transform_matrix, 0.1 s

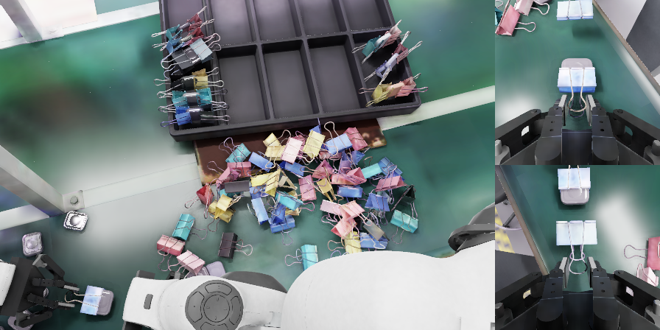R 256 233 68, 16 35 -92, 90 -43 -1, 23. L 333 408 45, -22 -52 -82, -90 43 -2, 22. Camera 158 89 936, 36 -10 -93, -27 -96 0
right matrix: 0.399 0.904 0.156 0.256 0.831 -0.428 0.355 0.233 0.388 -0.012 -0.922 0.068; gripper: 0.023
left matrix: -0.364 -0.904 -0.225 0.333 -0.741 0.427 -0.519 0.408 0.565 -0.022 -0.825 0.045; gripper: 0.022

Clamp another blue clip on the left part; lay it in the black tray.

right matrix: 0.401 0.901 0.165 0.257 0.828 -0.434 0.355 0.242 0.392 -0.006 -0.920 0.052; gripper: 0.000
left matrix: -0.363 -0.904 -0.225 0.333 -0.741 0.426 -0.519 0.408 0.565 -0.022 -0.825 0.045; gripper: 0.000
